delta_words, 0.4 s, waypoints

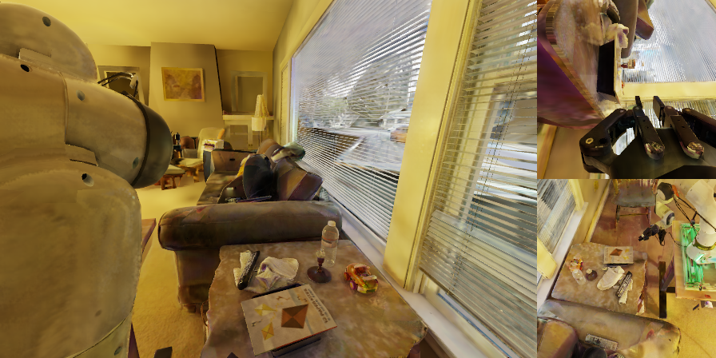R -63 477 292, 57 0 82, 0 -100 0, 24. Camera 587, 1 28 96, 100 -2 0

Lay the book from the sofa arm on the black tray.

done
